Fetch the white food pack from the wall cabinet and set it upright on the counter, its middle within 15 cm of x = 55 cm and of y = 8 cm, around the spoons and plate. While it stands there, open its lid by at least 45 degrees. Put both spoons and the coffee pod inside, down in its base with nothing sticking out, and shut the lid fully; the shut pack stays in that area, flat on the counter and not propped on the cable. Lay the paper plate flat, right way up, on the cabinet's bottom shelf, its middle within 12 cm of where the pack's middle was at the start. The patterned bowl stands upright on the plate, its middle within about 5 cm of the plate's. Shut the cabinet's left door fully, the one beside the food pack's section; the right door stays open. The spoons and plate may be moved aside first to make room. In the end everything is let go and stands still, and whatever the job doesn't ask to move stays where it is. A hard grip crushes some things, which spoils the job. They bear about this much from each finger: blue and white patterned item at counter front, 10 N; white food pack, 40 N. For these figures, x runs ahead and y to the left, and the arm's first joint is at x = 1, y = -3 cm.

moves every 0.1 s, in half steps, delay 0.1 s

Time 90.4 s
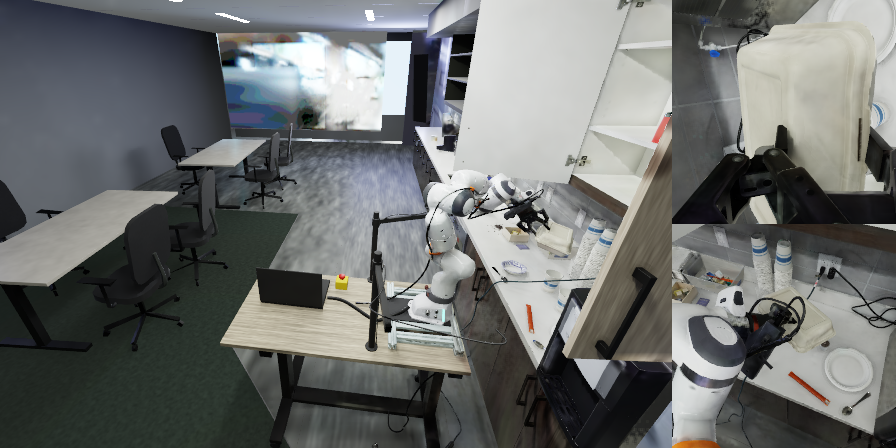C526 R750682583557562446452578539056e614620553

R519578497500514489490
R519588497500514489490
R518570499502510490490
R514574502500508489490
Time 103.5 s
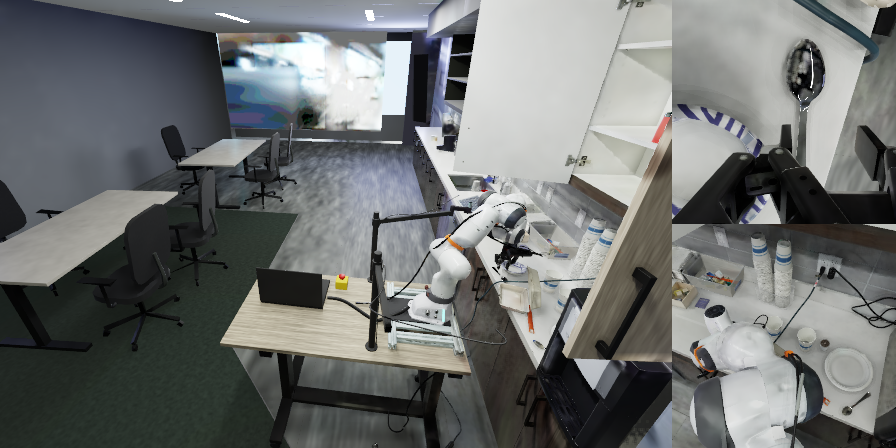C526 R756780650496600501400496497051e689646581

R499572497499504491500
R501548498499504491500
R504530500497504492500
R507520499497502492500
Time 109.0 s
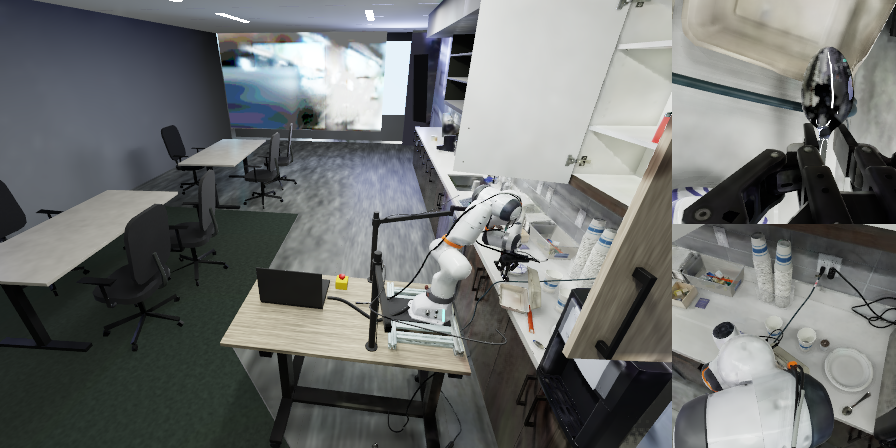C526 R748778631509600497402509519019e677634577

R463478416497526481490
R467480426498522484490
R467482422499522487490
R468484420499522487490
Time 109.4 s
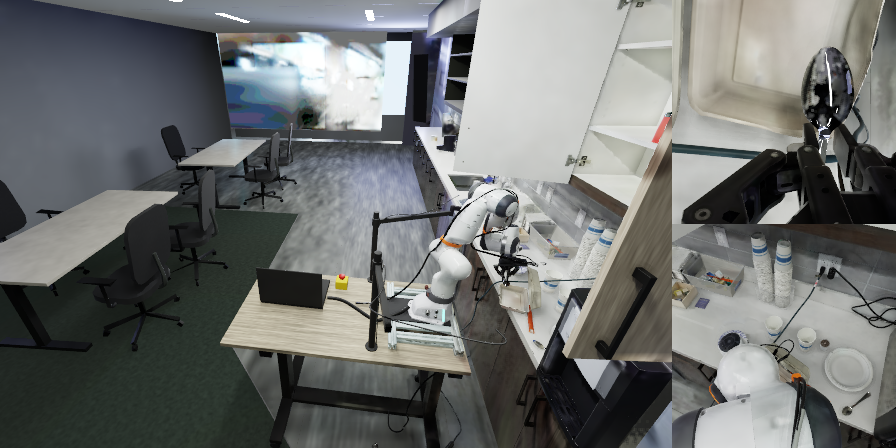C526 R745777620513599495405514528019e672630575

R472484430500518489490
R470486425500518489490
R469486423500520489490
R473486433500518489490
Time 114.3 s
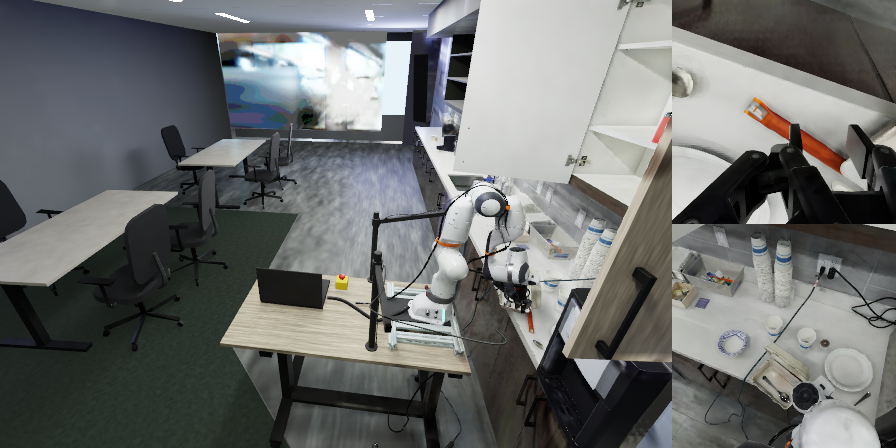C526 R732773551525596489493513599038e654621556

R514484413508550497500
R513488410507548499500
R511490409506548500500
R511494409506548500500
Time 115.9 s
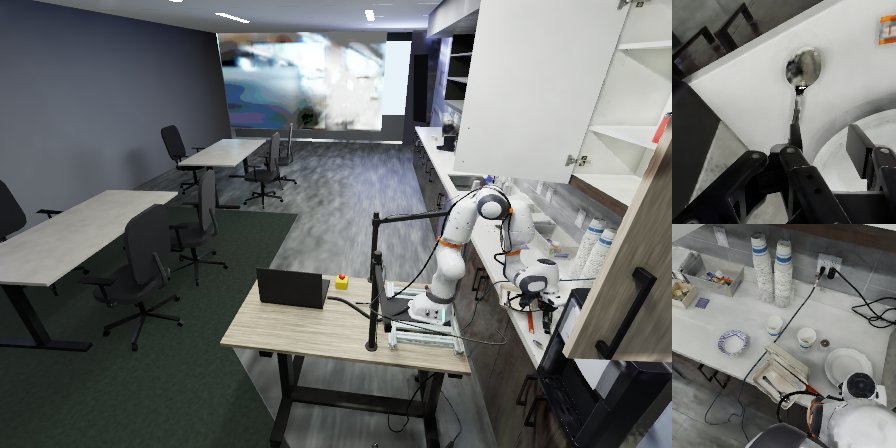C526 R742769515521596482562501578038e659623551

R494502483505512504500
R493502484504512506500
R492502488504510506500
R491502494504508506500
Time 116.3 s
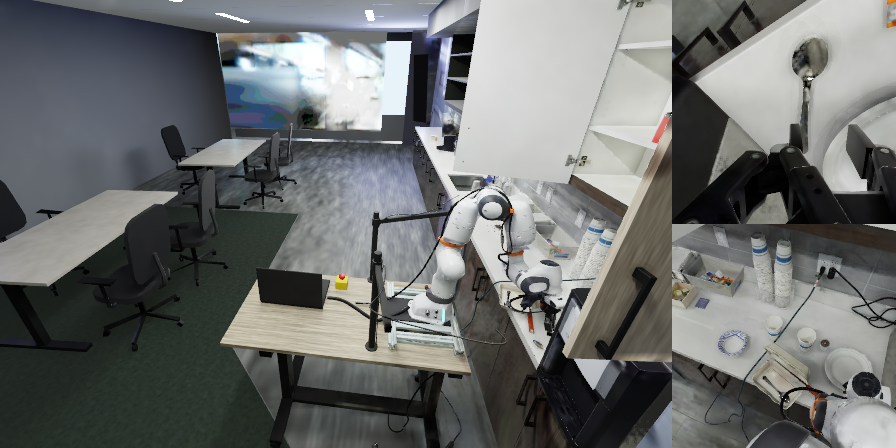C526 R742769512520596482567500575038e659623551

R492504499504504506500
R490504503504502506500
R490504504502502505500
R488504504502500505500
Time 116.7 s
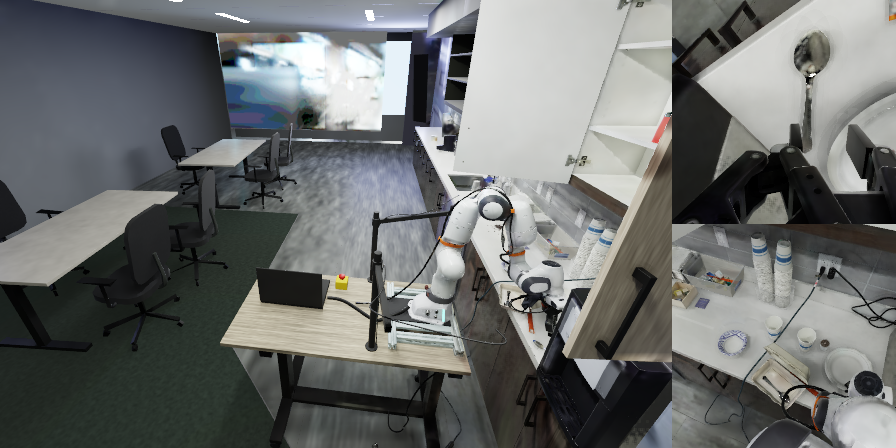C526 R743769511520596482568500573038e660624551

R488502504502500505500
R490502504
R493500501
R496496500
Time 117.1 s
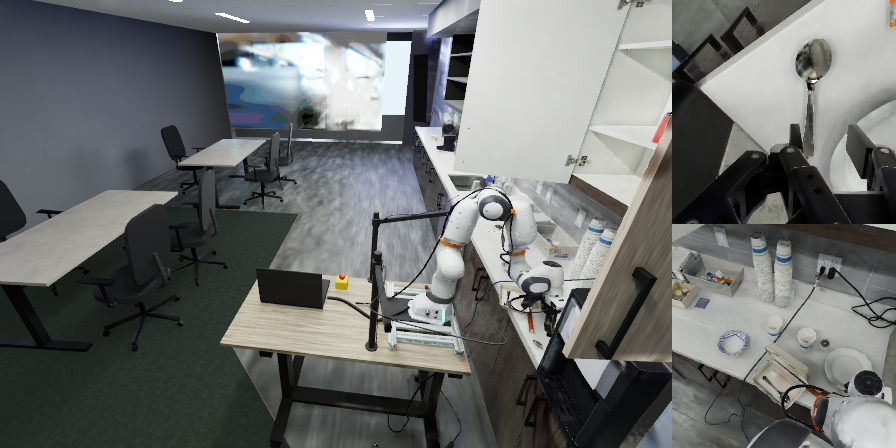C526 R741770512517597483569500573038e660624551

R496496499
R498496499
R497496501
R499496502
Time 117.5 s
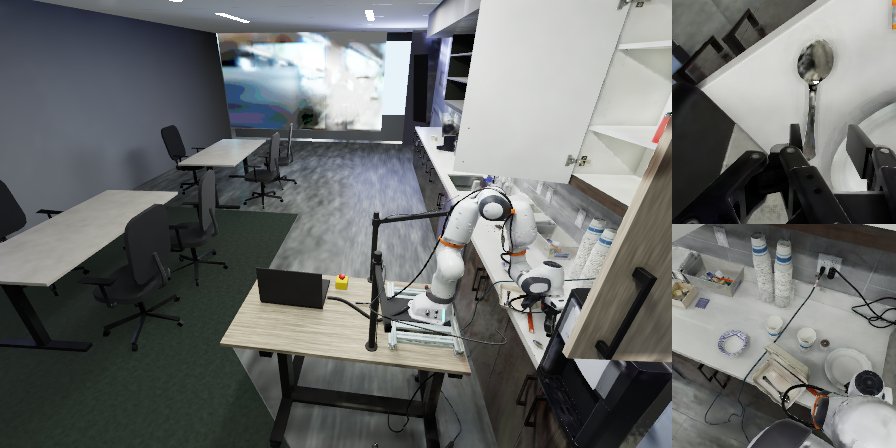C526 R741770511517597483568501573038e660624551

R499496502
R499496502
R499496502
R497498501
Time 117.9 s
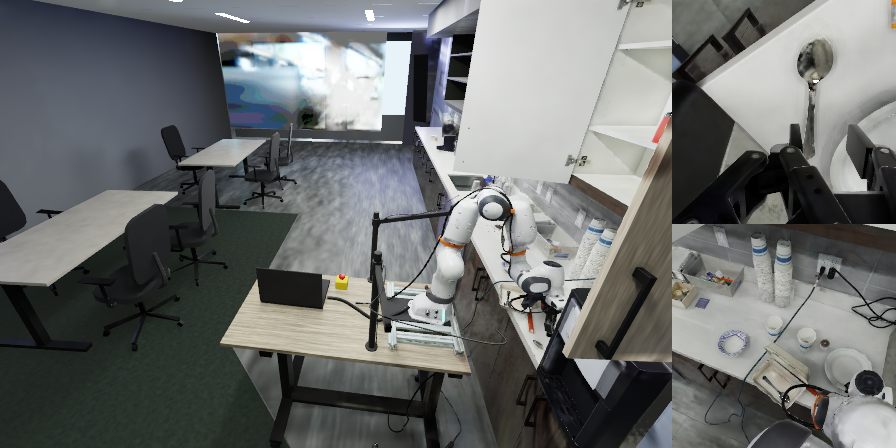C526 R741769511517597483568501573038e659624551

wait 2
R497502503
R497502503
R500516500
R503530499
R509558495
R515584491
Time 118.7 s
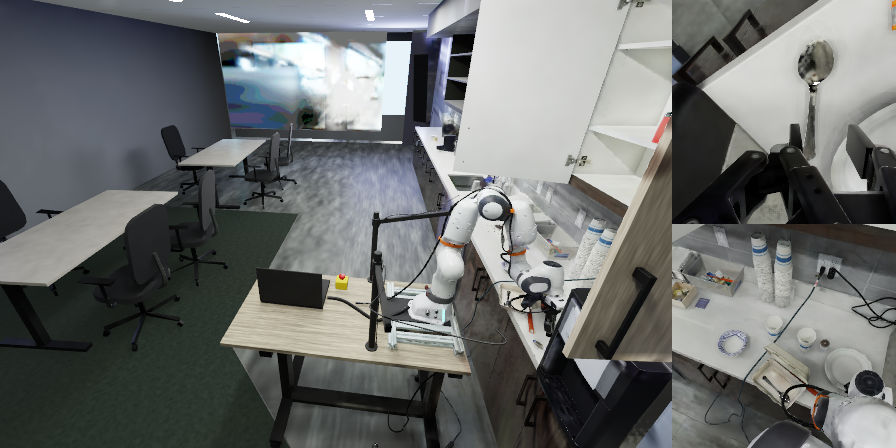C526 R741770511517597483568501573038e662625550

R522602487501496498500
R529610482
R533600477
R536586476
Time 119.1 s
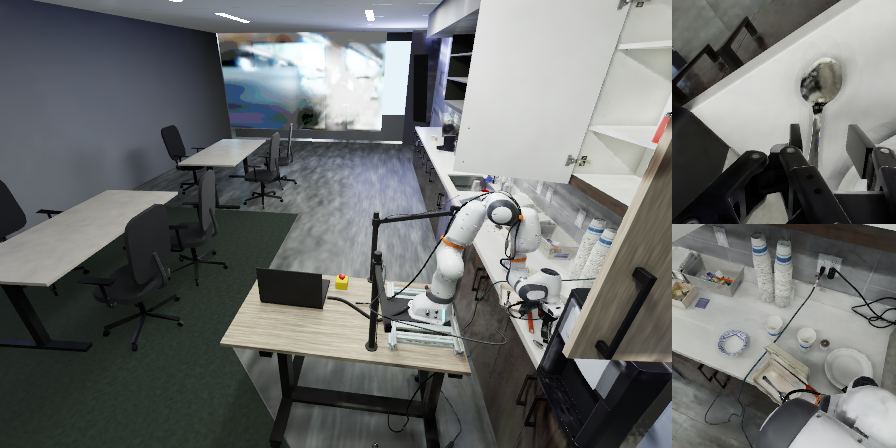C526 R741782511516597485567501574038e670629548

R534566479
R530548484
R524538488
R521532491
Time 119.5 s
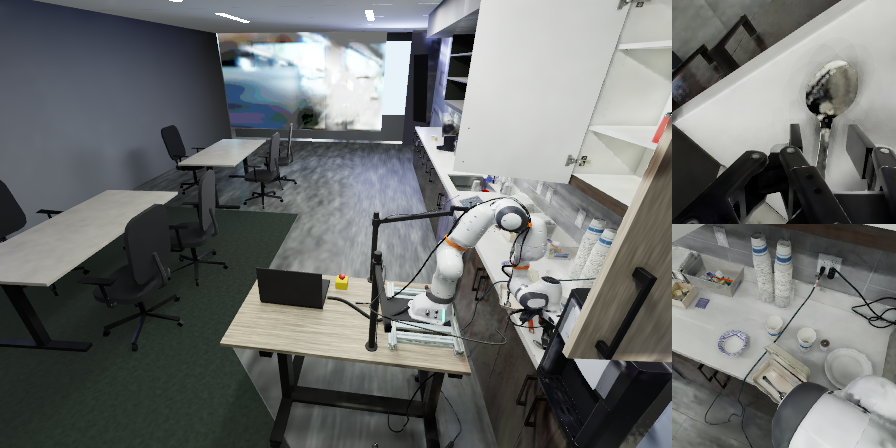C526 R743789509516598484567501574038e678634546

R518526492
R518520492
R517516494
R516514493
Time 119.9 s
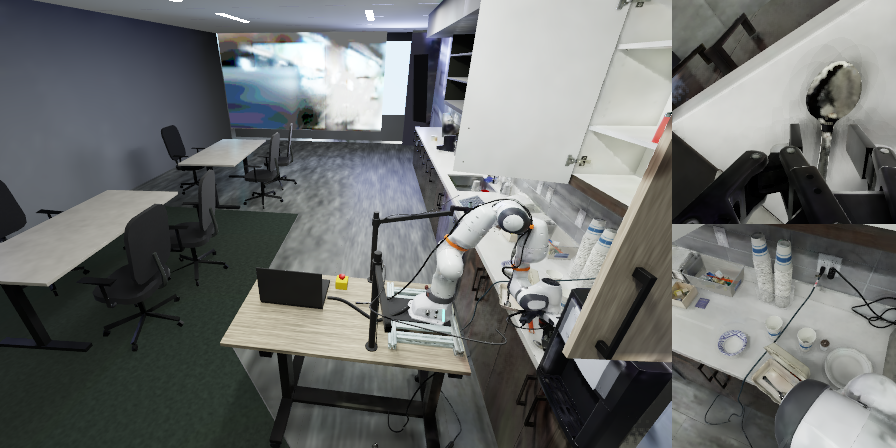C526 R743791509516597484567501574038e680636545

R516514493499500497461
R516514493499500497461
R513514494499500497464
R508512497499500497474
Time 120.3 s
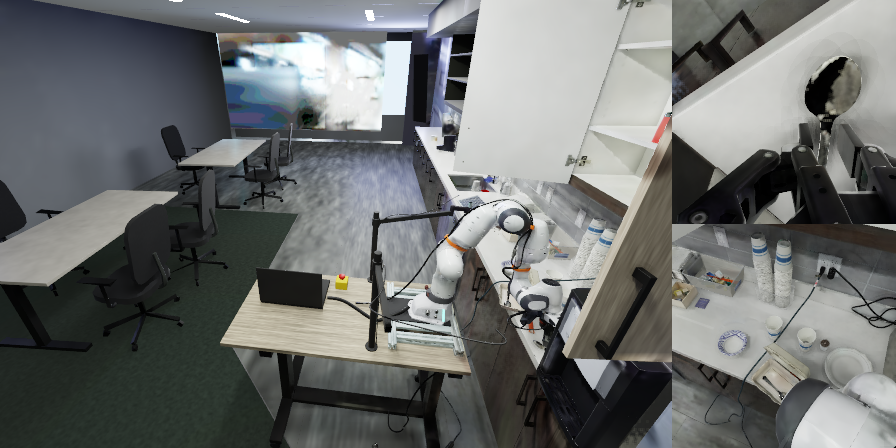C526 R744791509517597484567501574021e680636545

R505508498499500497484
R500506500500500500490
R496506500499500502490
R496506500499500502490
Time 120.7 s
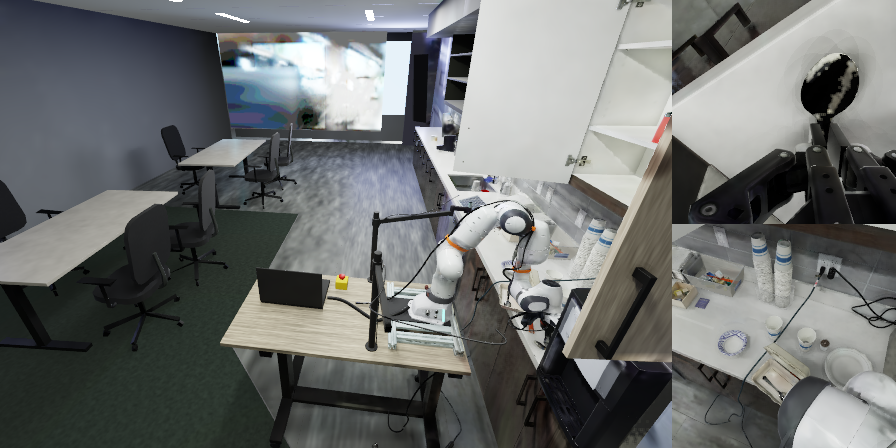C526 R746792508518597484567500574010e681637545

R496506500
R496506500
R496506500
R496506500
R496496500
R496486500
R489462506
R482438512
R475412518
R466390525
R466402525
R467424523
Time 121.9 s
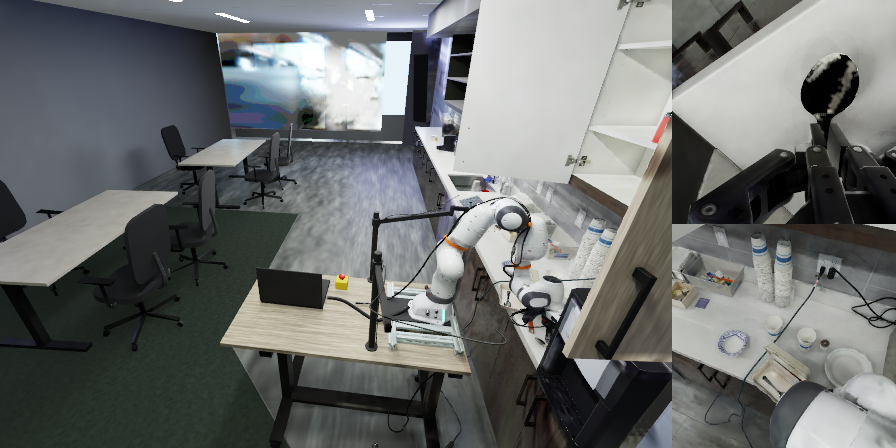C526 R745784509518597483567501574009e676633547

R470450520
R472468515
R478476513
R485476509
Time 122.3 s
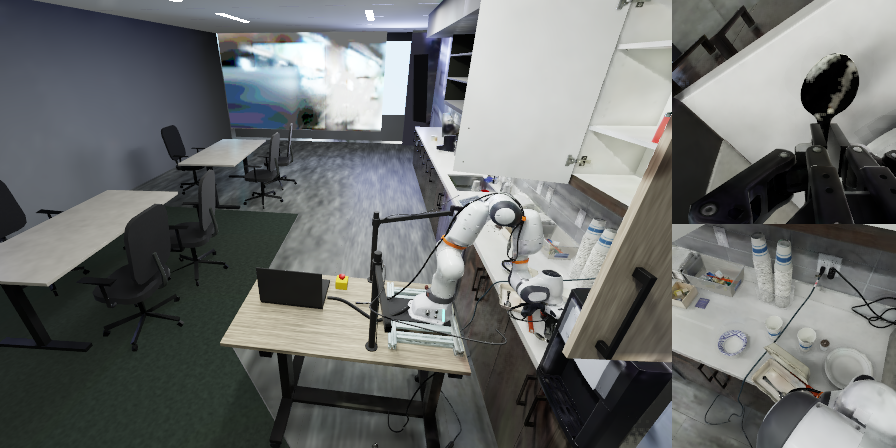C526 R742780511517597483567501574009e670629549

R493478506
R499482502
R501490498
R503498499
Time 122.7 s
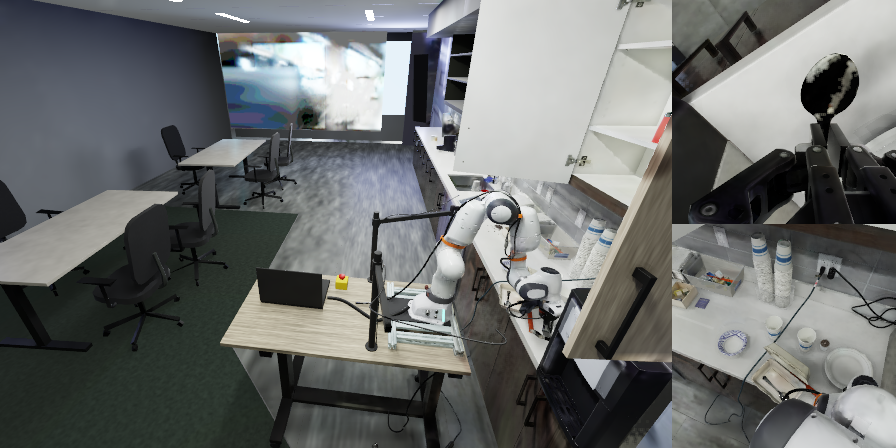C526 R741777512517597484567501574009e668627550

R503502499
R503506499
R503506497
R503506497
R503506497
R503506497
R503506497
R503504497
R505504498
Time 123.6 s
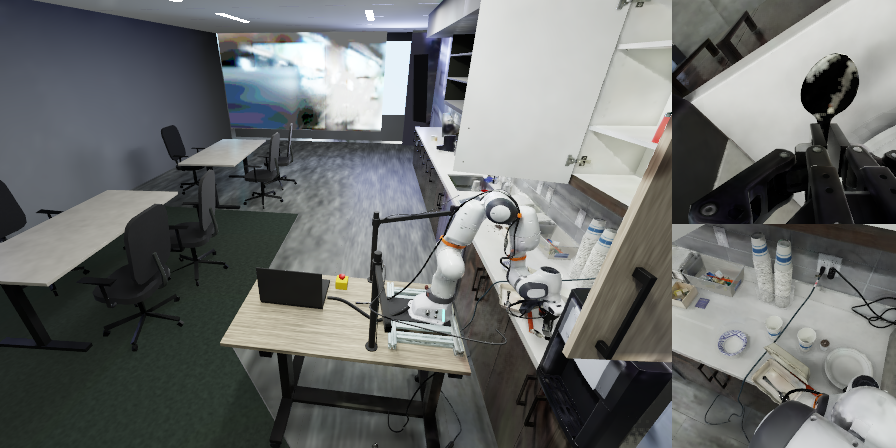C526 R741777512517597484567501575009e667627550

R505502498
R505500498
R507500499
R505500498
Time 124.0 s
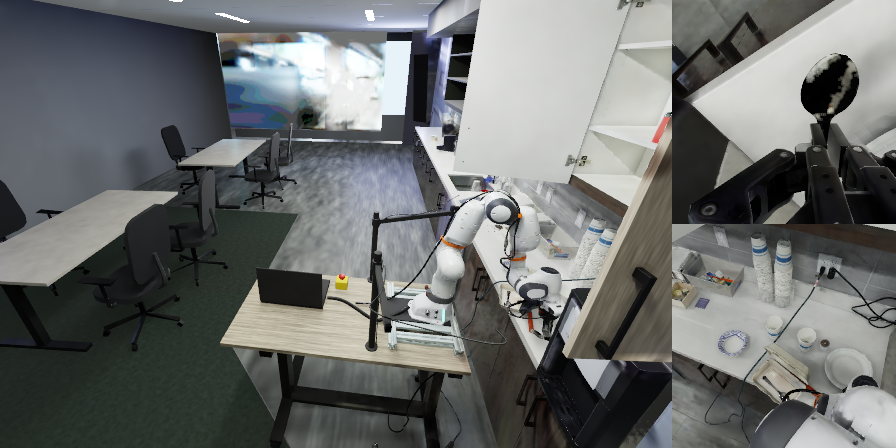C526 R741778512517597484567501575009e667627550

R504500500
hold
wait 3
R490502520
R478504539499504502491
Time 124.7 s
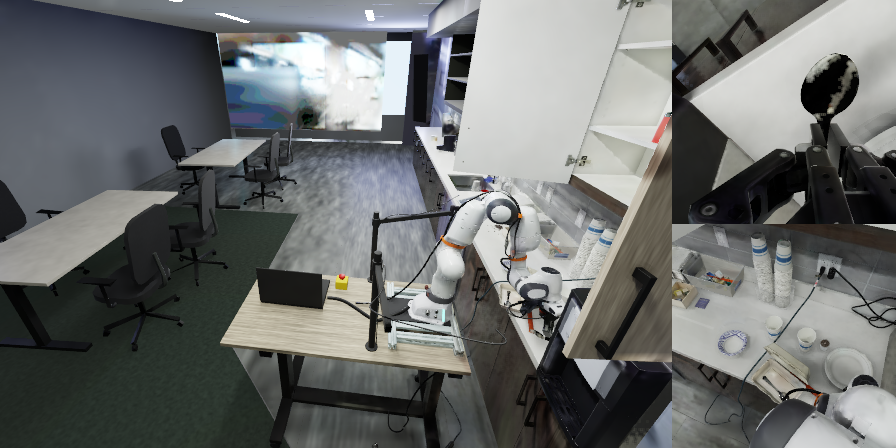C526 R742778511517597483567501574009e668627551

R462506562
R450508581499504504490
R449504579
R445502583500506504491
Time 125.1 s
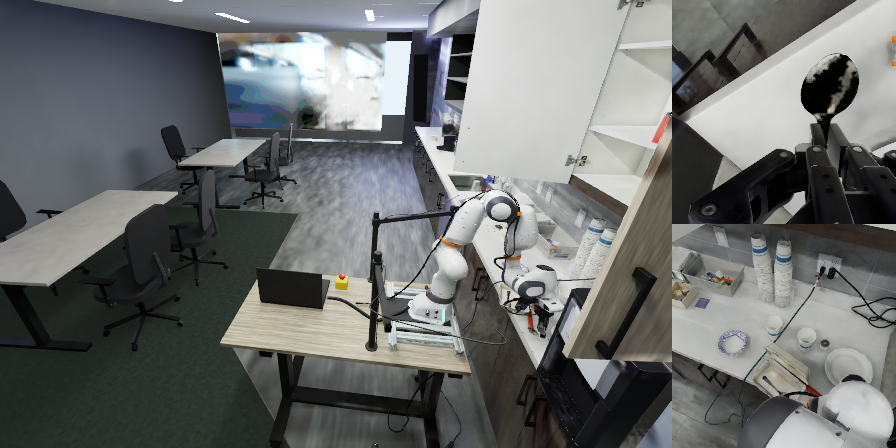C526 R738780520515597481568504573009e668627555

R442498585501506503490
R446494575501506503490
R446494582502508501490
R448494587502512501490
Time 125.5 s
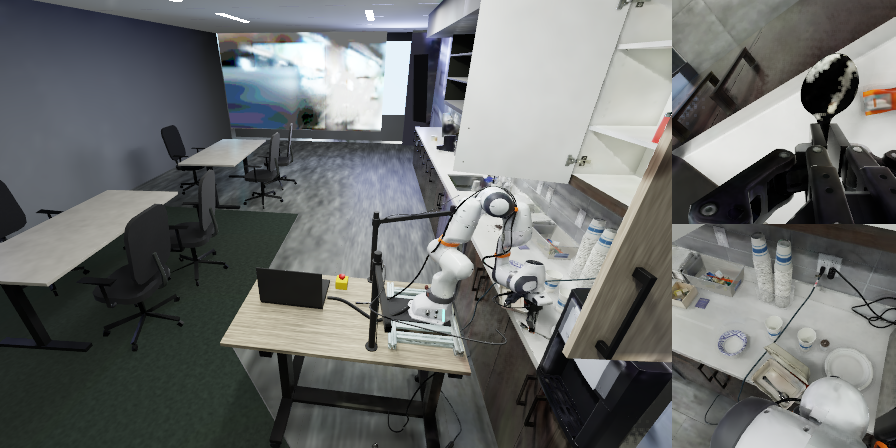C526 R732781530513597479570506571009e666626562

R455494575502512501491
R460494583502516501491
R463494586502520501490
R469492567502518501491
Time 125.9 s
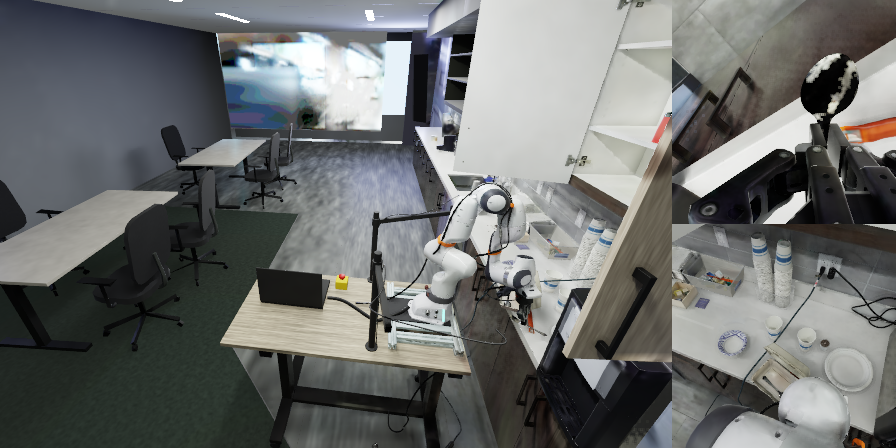C526 R729781542513597477575506566009e663625567

R476492575501522498491
R481490579500528496490
R483490562501524496491e470488488
R494488569500528494490e475490492
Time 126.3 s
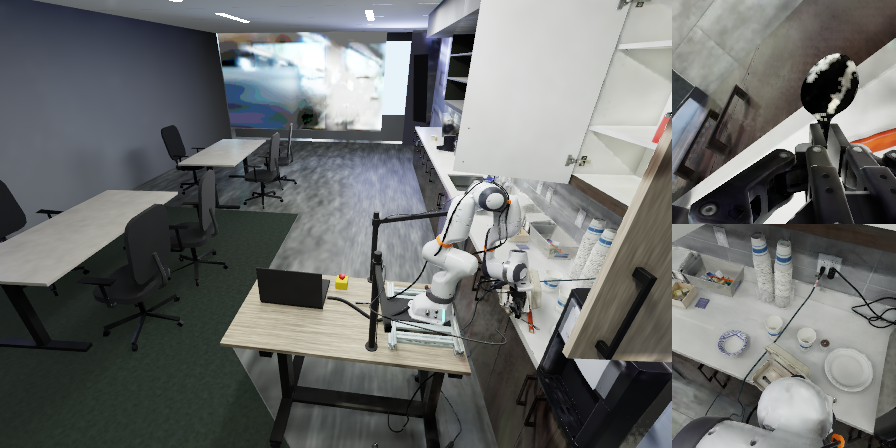C526 R727781553513596475582504557009e661624571

R506486571499534491490
R509484558499528493490
R515482569497532490491
R519482575497538490491
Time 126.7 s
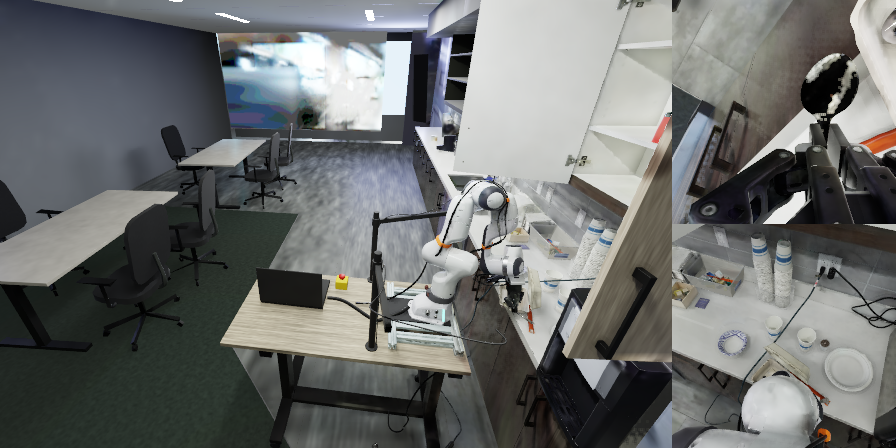C526 R729780562514595473590500545009e659624573

R514486562497532492490
R517486569497536490491
R518488572496540490491
R514490557497534492491
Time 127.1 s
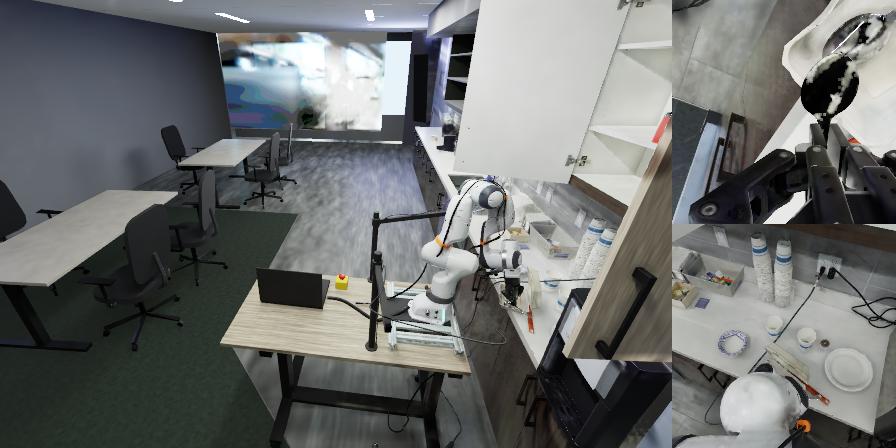C526 R733778572515594471596493528009e658624577

R520492564495536491490
R522494569493540491491
R516496556494532493491
R520496564493534491491
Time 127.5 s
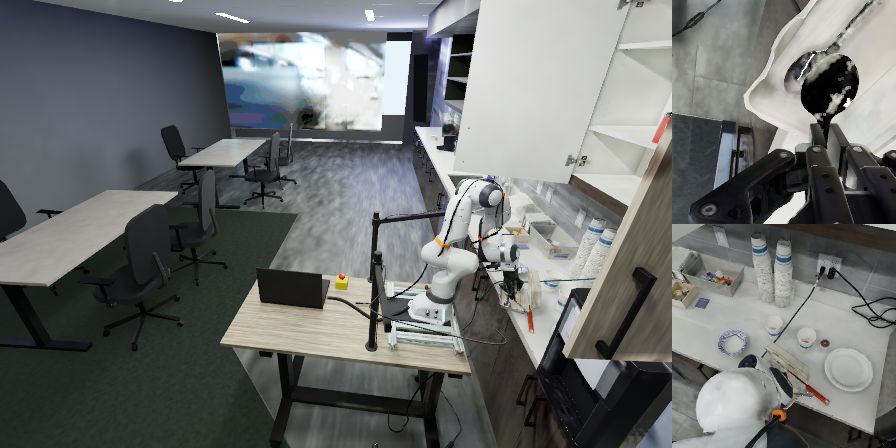C526 R736776582515593467599488511009e658625583

R522496569493540491491
R516496556494534493491
R520494564493536491491
R521494571493540491491
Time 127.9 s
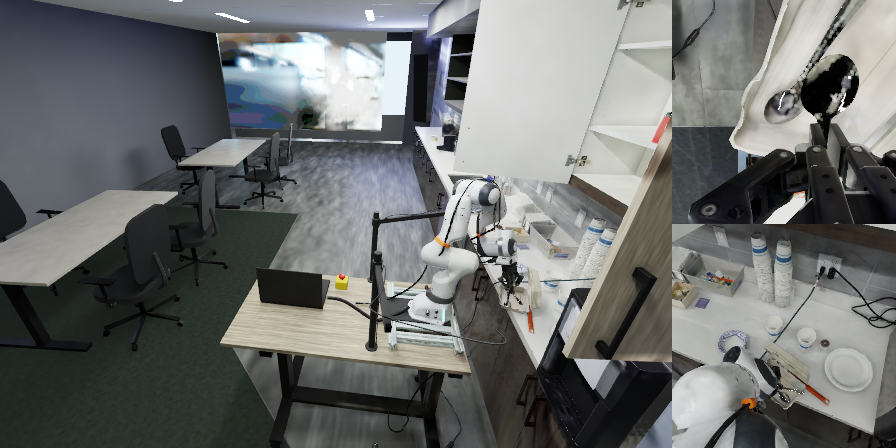C526 R740775592515592463598482494009e658628590

R515496558494534493491
R518502557494532493491
R519510555495534491491
R517530533496530494490e504546577
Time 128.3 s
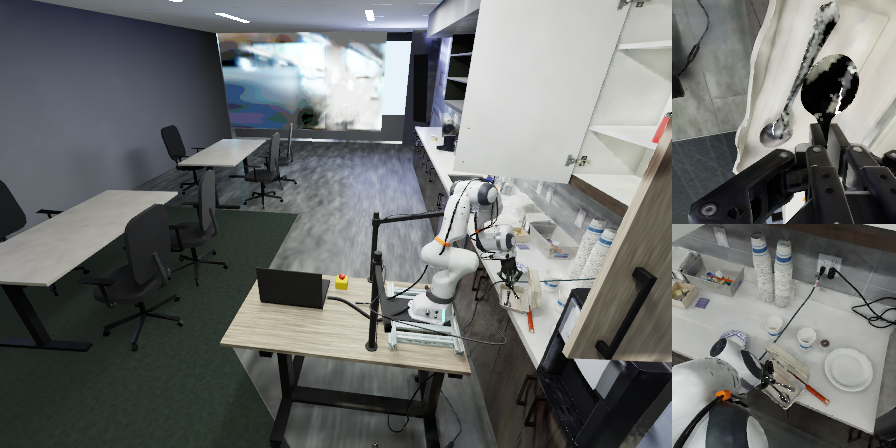C526 R744774601514590460595476478009e658632597

R516548515495522496491e508554583
R510566491494514500491
R510574474496506500490
R511564472
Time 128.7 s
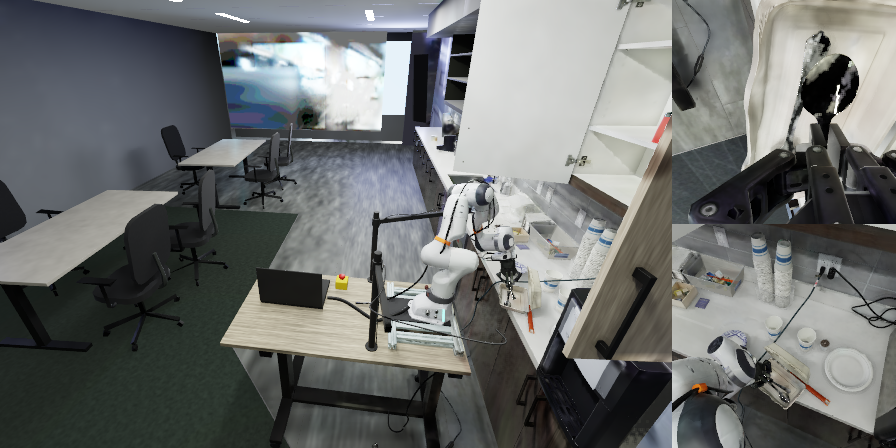C526 R745782602512589457592473470009e660638606

R509550478e509544547
R506530490e503528531
R504514500
R503502503501498503514
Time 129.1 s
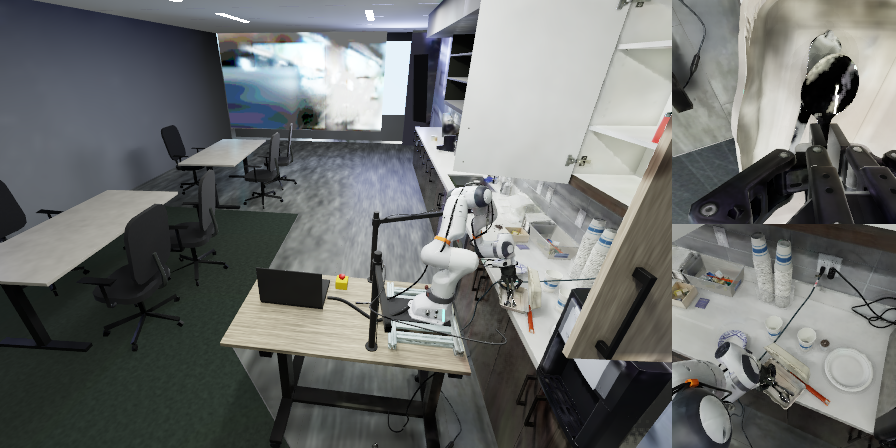C526 R746788598511589456591473468009e662643611

R500496506501496503514
R499496504501496503514
R497498503501498503506
R494482509e477496510
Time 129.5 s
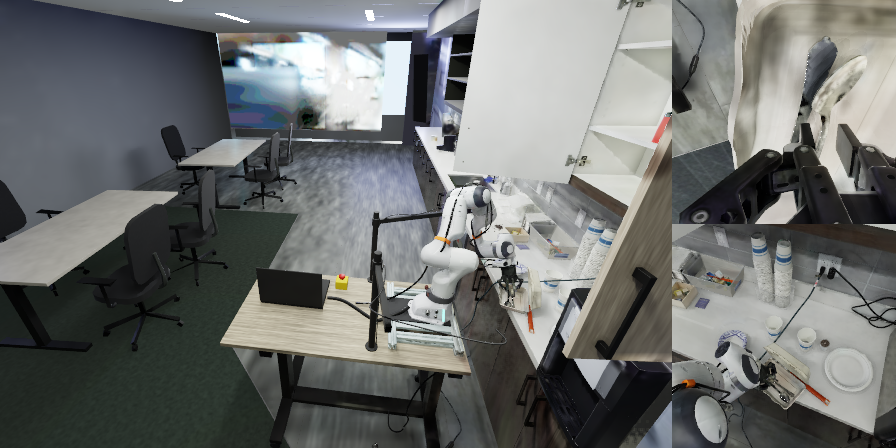C526 R747788599512589456591473469023e660644613

R491464516e466488504
R487436527
R480416539
R476392542503494508509
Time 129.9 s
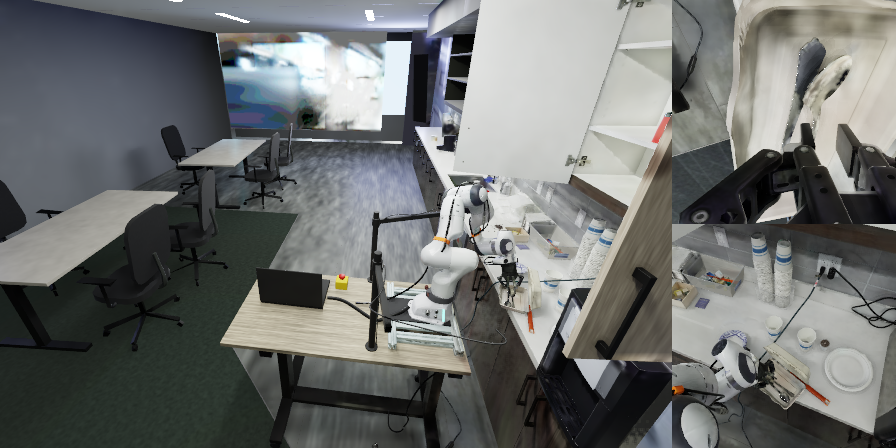C526 R747782602513589455591472471023e656641613

R475374540511488511509
R475356524516476515523e460396365
R474344511522468520516e471388320
R475348498525466523529
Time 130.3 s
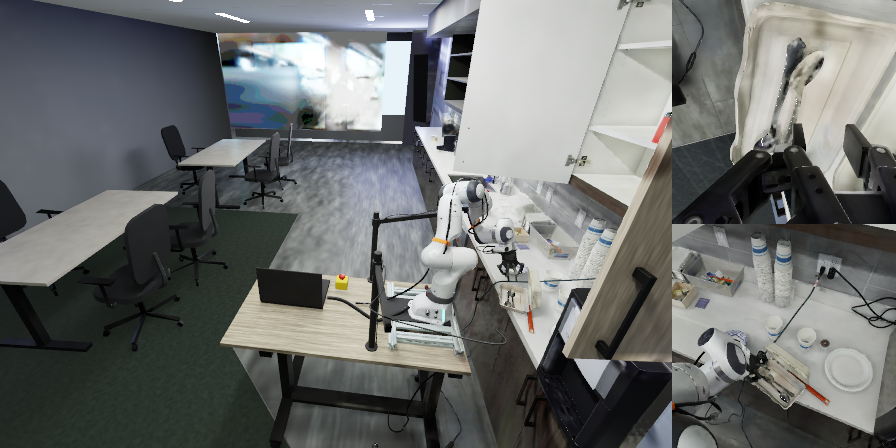C526 R748766608515590458594474477039e650634605

R471360492528468526519
R485384479529476525523
R502400468530484521518
R526424457526496515508
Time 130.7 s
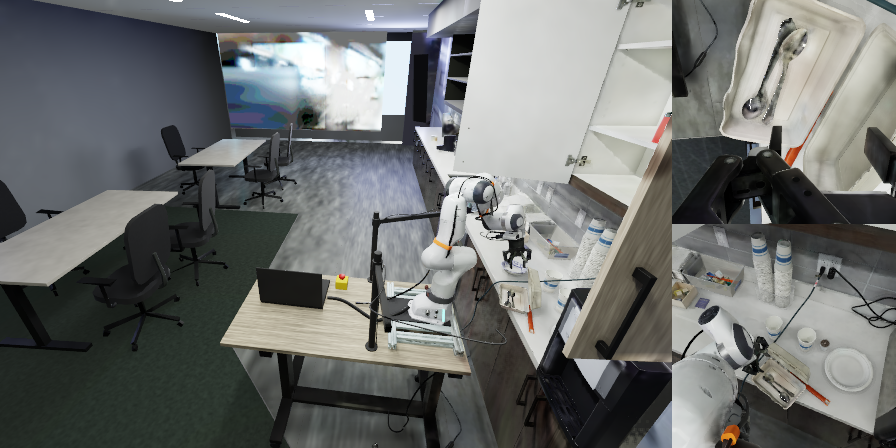C526 R749744606510595472599486490072e649623582

R545442447522506509500
R546460450517510507500
R554476446513514505500
R561484445509518504500
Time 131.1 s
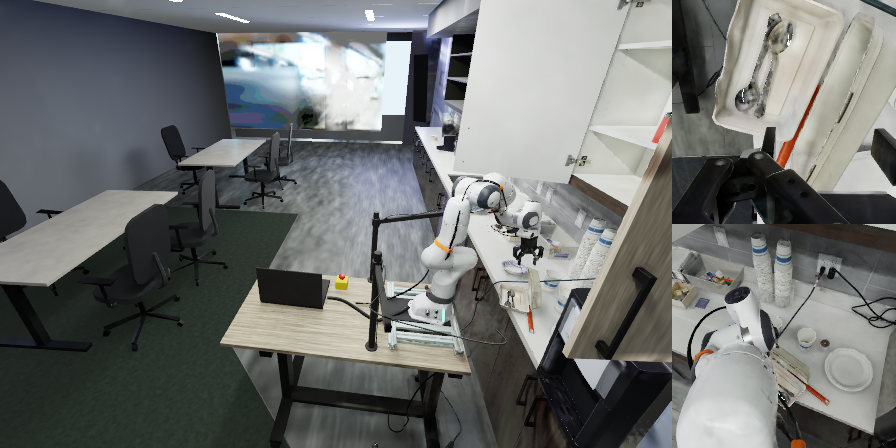C526 R756737599506599485599492485072e651621574

R571490436505522504500
R558496448499516502500
R558504448497514503500e537526564
R560510449499514504500
